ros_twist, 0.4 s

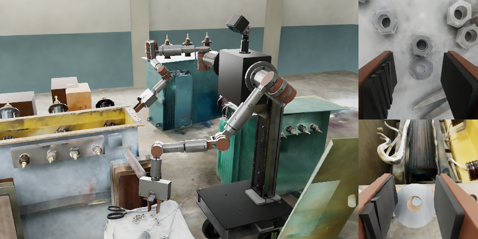R 541 -275 301, 77 -1 -64, -1 -100 -1, 29. L 633 416 29, 13 16 -98, 78 -63 0, 35. Camera 986 1739 978, -32 -88 -34, -94 34 0

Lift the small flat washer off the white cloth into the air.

right_twist: {linear: {x: 0.009, y: 0.000, z: -0.009}, angular: {x: 0.00, y: 0.00, z: 0.00}}
right_gripper: {position: 0.025}
left_twist: {linear: {x: 0.001, y: 0.000, z: -0.003}, angular: {x: 0.00, y: 0.00, z: 0.00}}
left_gripper: {position: 0.035}
